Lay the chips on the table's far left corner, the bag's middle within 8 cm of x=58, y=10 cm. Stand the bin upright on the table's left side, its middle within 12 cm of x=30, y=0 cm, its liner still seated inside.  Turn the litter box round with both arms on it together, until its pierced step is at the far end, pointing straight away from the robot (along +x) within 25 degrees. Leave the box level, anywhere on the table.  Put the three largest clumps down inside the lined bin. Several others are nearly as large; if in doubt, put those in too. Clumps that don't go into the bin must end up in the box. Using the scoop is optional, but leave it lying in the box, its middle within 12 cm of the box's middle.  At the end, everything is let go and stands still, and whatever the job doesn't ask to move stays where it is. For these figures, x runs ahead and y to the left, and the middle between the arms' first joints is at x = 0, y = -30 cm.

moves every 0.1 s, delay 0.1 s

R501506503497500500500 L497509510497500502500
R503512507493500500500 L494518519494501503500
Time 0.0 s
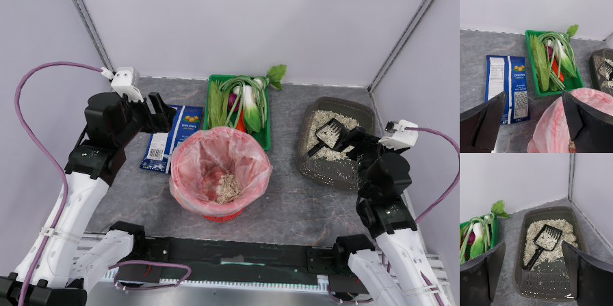C558 R590640356523500597596519477082 L456635369529526592594473478081

R505525514481499501495 L491538535483502509490
R507533519471498501495 L490551546475504514490
R507535521463497503493 L493562546469506518485
R504537519459496504500 L495568539466507520492
R503540516456496505494 L498573523465508521487
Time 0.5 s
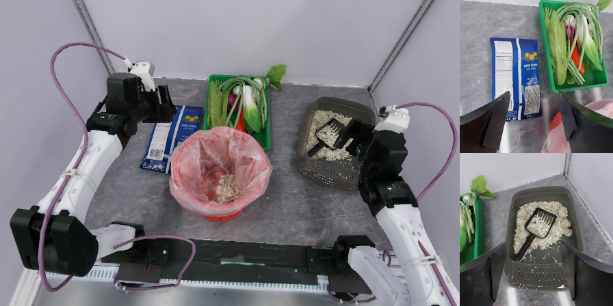C558 R593651363524529593595512472076 L454654385525555580597479484068

R503543513454496505500 L498572517465507522492
R504543510456496505493 L501577510469506520487
R506541507459497504500 L505580504473506517492
R505535502470497503500 L504569499483504512495
R504530499480497501500 L503553501492503508500
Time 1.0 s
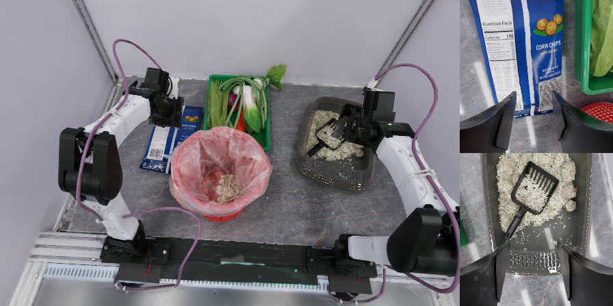C558 R596668373517575564596503471067 L454686392512587548598495483051

R502520494490498501500 L502535503499502504500
R502509496496498500500 L502526504502502503500
R502503498 L503517505502503502500
R502503498 L503511504502503501500
R502503498 L504506503502503501500
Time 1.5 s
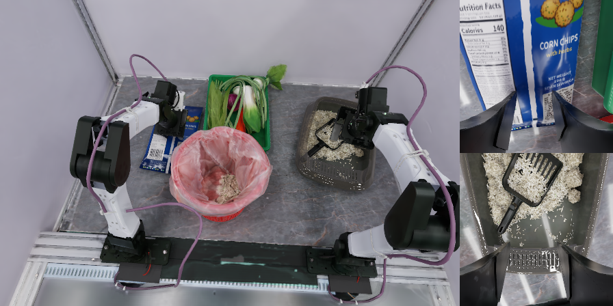C558 R596675372515583554596501472067 L454699392509590543599499483051

R502502498 L504505501
R502503498 L503504499
R502502498 L503504498
R502502498 L503504498
R502502498 L503504497
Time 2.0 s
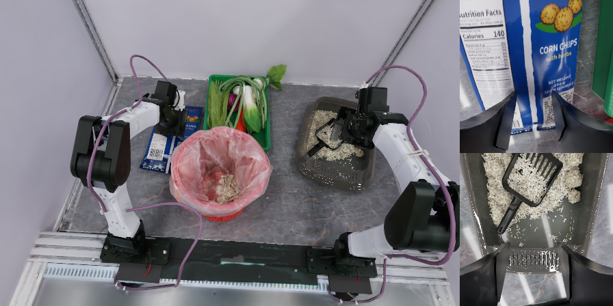C558 R596675372515583554596500472067 L454699393509589545598499483051

R501502498 L503504498
R500502498 L503503498
L502503498
L501502498
L501502498
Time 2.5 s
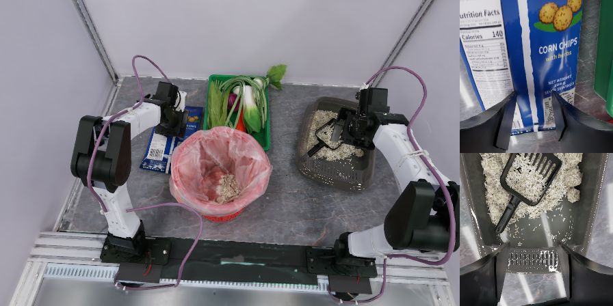C558 R596675372515583553596500472067 L454700393508589545598501481051

L501502498
L501502498
L501502498
L501502498
L501502498
L501502498
L501501498
L501501498
R500509500495500501500 L501505498
R500518500490500503500 L501508498
R499536499476500506500 L499510500
R498547499465500509500 L497512502499499500500
R498550498464500510500 L489511510499497500500
R496551492467500509500 L482510517500495500500
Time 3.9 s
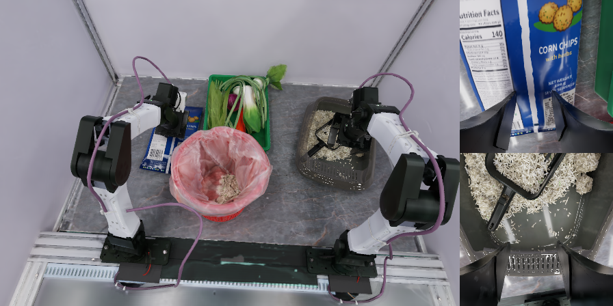C558 R596690373508596528596499472067 L454701393508589545598501481051

R495538482477500507500 L471508527501493499500
R495522481488500504500 L462507535502491499500
R495506485496500502500 L454507538502489500500
R495500484 L450508538501489501500
R491496481501503501500 L449509535500489502500
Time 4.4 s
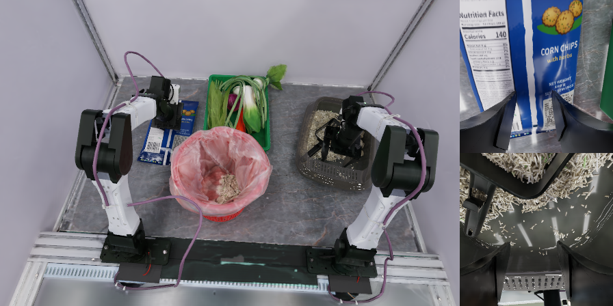C558 R595703367503600507596499472067 L448701404509587549599497487051

R486492476502504500500 L448510533499489503500
R481492465500506501500 L447510531499489503500
R477493458498507501500 L447510529498488503500
R475495455497508501500 L447511527497488503500
R475496454497508501500 L446511526497488503500
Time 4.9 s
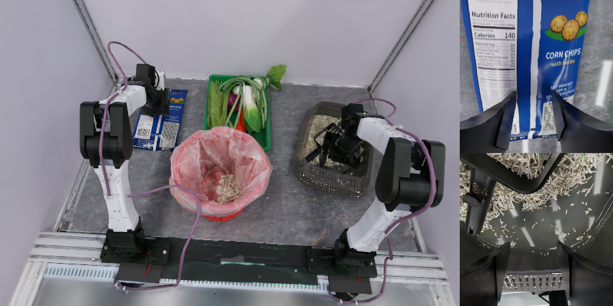C558 R591702359503599512595501468067 L435700420504584554600497498051

R480497461497507500500 L448511523497488503500
R484498468496507500500 L450511519496488503500
R490496480496505500500 L458512511495489503500
R494495487496504500500 L465512505495491502500
R499485495496503500500 L473509497494492502500
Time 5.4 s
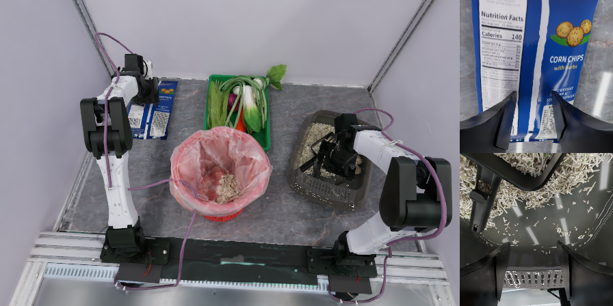C558 R585701351503599513593502463067 L424700433499582557600497506051

R501474501496503500500 L477506493494493502500
R504458506496503500500 L478492492495493502500
R506448511498504500500 L479477491495493502500
R511447515505515498500 L480457489496493502500
R517450516510527496500 L482438489498494502500
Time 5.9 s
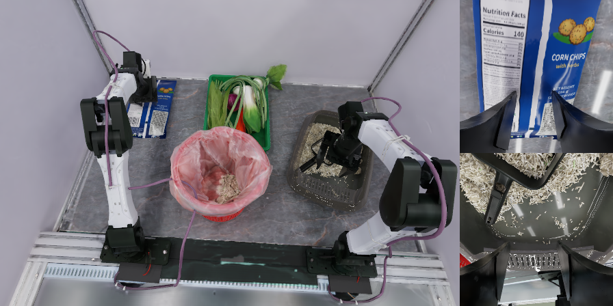C558 R586690355503599514592503461067 L423699432498585553600498507051

R525460521517543492495 L489420480501495502500
R533463529525554486495 L496410469501497502500
R540471540530562479495 L504411448501499502500
R546479549533567473500 L510407436504501503500
R550485555532569467500 L515415426506503503505
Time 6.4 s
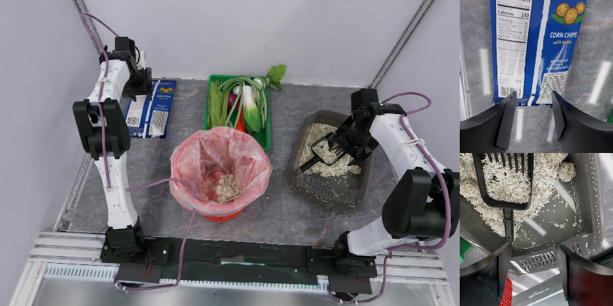C558 R596679363530592525557504418062 L423680420498588547600498508051

R551489557530569463500 L522428420506506503505
R553490557525565461500 L525443421505508503506
R555489550521561460500 L525454422504508503500
R549490535514545467495 L525458422504508502500
R541492521509531474495 L526459422504508502500
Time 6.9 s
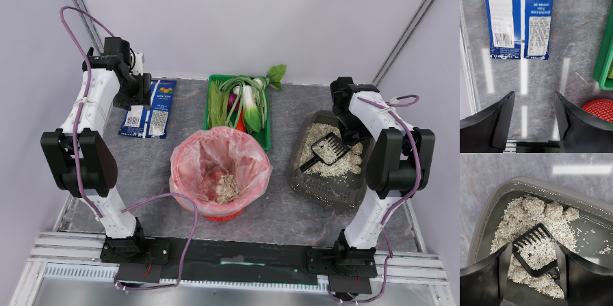C558 R612682386573569503491515402061 L433662389502587548600499499057

R529492502504517481500 L526459420504508502500
R520489496503509486500 L526460419503508502500
R515489495501505489500 L524465419502506502506
R512490496500503491500 L521469419501503502506
R511491495499502492500 L512478432
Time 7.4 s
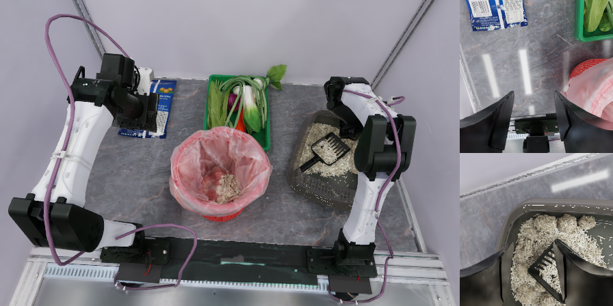C558 R616683387579561496480520404057 L444650363509585551599498484060

R510491495498501493500 L503485445499495502500
R510492495498501493500 L495492466499492502500
R510492495498501493500 L492496480499492502500
R509492496498501494500 L491496490500493502500
R506494497498500495500 L492494494502494501500
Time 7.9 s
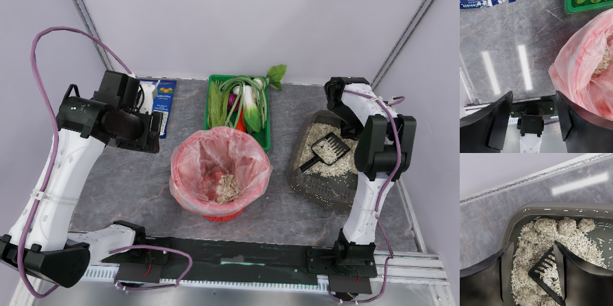C558 R617682386581558495479520404057 L448647346510587548598499483062

R503496499499500497500 L492493496503495501500
R501498501 L493492497503495501500
R500499502 L493492498504495501500
R499500503 L493492498504495501500
R499500502 L494492498504496501500
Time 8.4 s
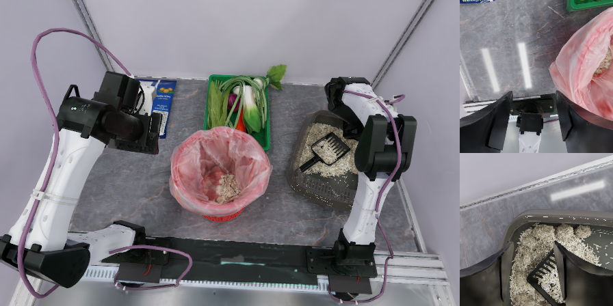C558 R619681386583555494480520404057 L447647345509587548599499484062

R499501502 L495493499503497501500
R499501501 L497496500
R499501501 L499497502
L500497502
L500497502
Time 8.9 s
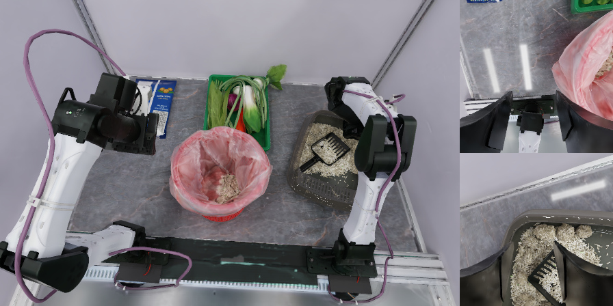C558 R619681386583555494480520404057 L446645345506586551599500488062

L501498502
hold
hold
hold
hold
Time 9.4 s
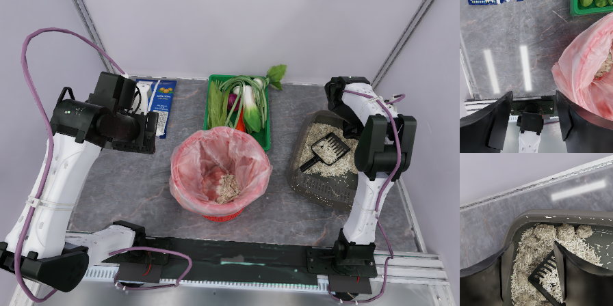C558 R619681386583555494480520404057 L446645345506586551599500488062

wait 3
R502509499
R505517498
R510533496
R514546492499499500500
R515550494
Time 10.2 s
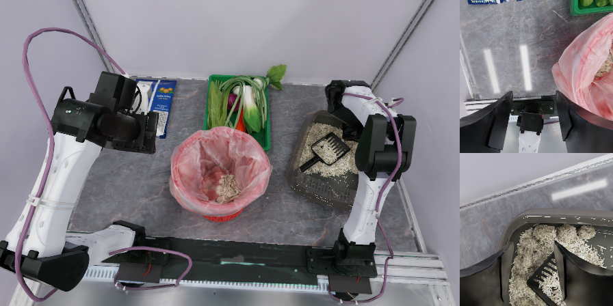C558 R621688384583555493479519404057 L446645345506586551599500488062

R514548499
R511538504503498500500
R508533505503498500500
R506527503
R505521501
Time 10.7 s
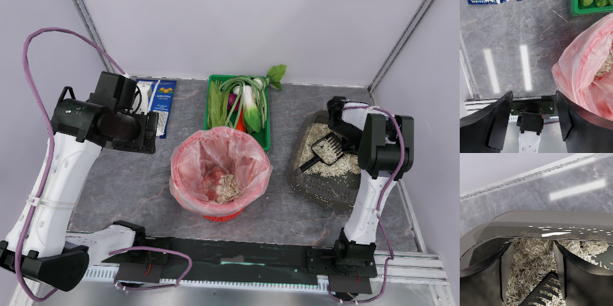C558 R625702383583556494480519404057 L446645345506586551599500488062

R503515500
R502510498
R501508497
R501508496
R501508496499500500494
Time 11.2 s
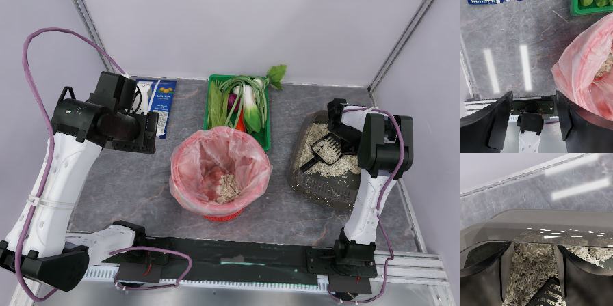C558 R625704384583556495481520404057 L446645345506586551599500488062

R501508496499500500494
R501508496500500500488
R500507498500500501488
R499507498501501502488
R498507500501501502488
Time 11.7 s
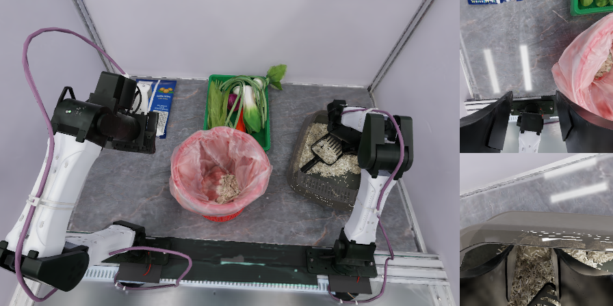C558 R626704383584554495482519403046 L446645345506586551599500488062

R499507500501501502494
R499507500501501502494
R499507500501501502494
R499507500501501502504
R498507500
R498507500
R499507500
R499507499
R499507500
R498507500
R499507500
R499507500
R499507500
R498507500
R499507500
R499501500
R498495500
R493477501
R487459501
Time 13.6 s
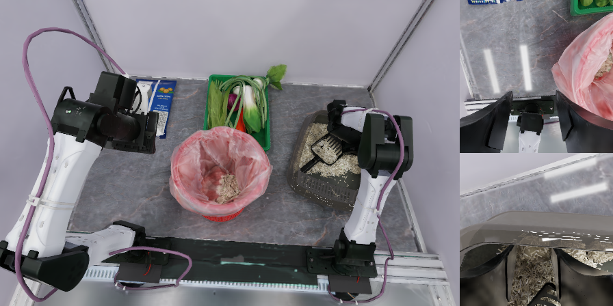C558 R626704383584554495482519404046 L446645345506586551599500488062

R475435504502497503500
R465414504501493502500
R452405497501479504500
R443402489500467505500
R435416474498452507500
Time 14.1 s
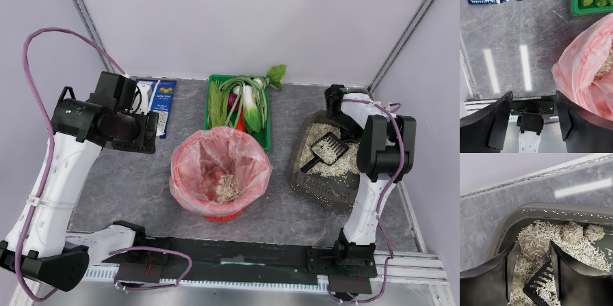C558 R617686387582558503488521403046 L446645345506586551599500488062

R431430467496442508500
R425449465494434508500
R420459468493430508500
R416464468492427507500
R414467466491426506500
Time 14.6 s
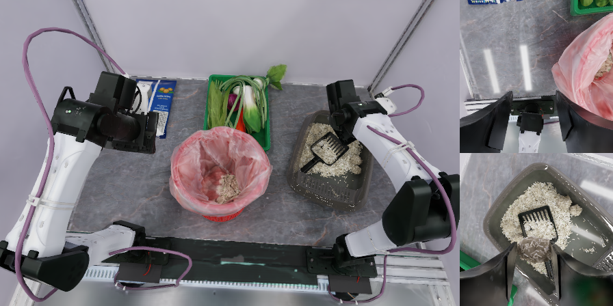C558 R589663373551568553556521420046 L446645345506586551599500488062

R413467462490425505500
R413468457490425504500
R413467452488425502500
R413462449489425502500
R414461447490425501500
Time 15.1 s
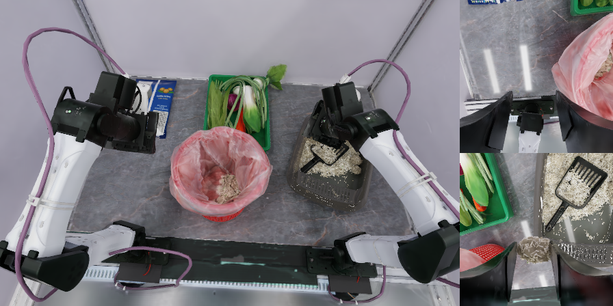C558 R558653361493578562597520486046 L446645345506586551599500488062

R416468444489426499500
R417477442488427496500
R418481441488428495500
R420484441491436495500
R423487441493444495500
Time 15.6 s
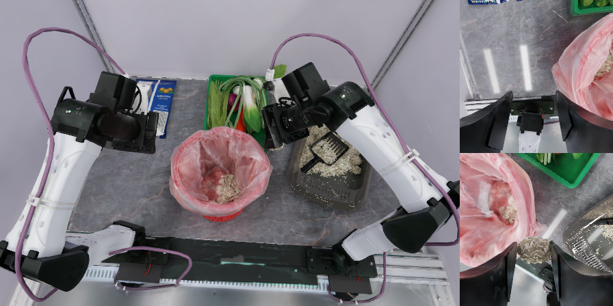C558 R527646349458585531581519555046 L446645345506586551599500488062

R430498443495460497500
R435505447496474499500
R452528459497487501500
R464544472499494502500
R477559486501499505500
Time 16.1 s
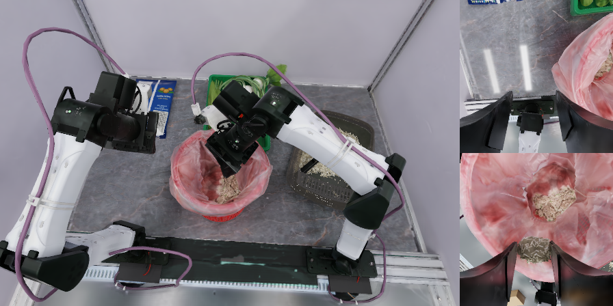C558 R499657330458591502550521584046 L446645345506586551599500488062

R484562495503501507500
R484553502506501511500
R480544505508501514500
R477538507508500515500
R477539507508500515500
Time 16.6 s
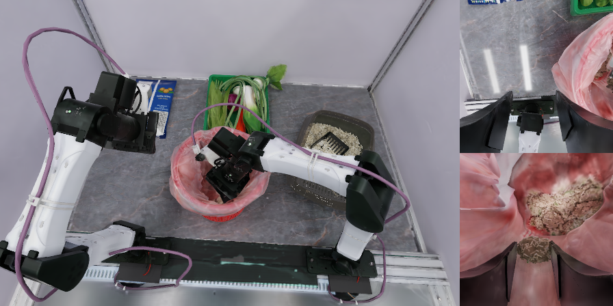C558 R502690328463593500553521582046 L446645345506586551599500488062

R477528506507499513500
R478521506506499512500
R479507506505499510500
R482499504504499508500
R485493502503499507514
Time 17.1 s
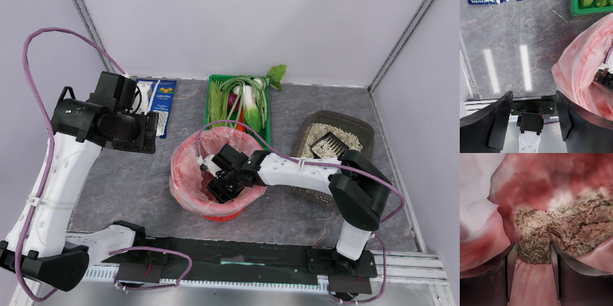C558 R500702329457590504552521583046 L446645345506586551599500488062

R487491501502499505513
R490492499501499504511
R492493498501499503500
R492493498501499503500
R492493498501499503500
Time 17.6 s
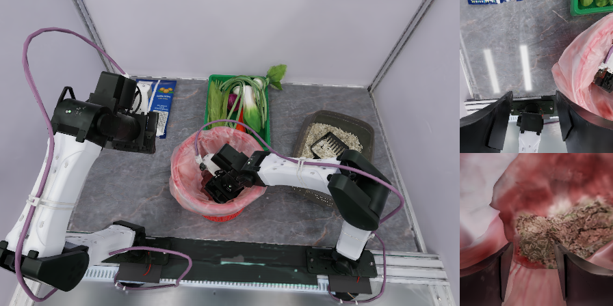C558 R498701330455589505551521583058 L446645345506586551599500488062

R493493498
R494493499
R496494500
R496494501
R497494501
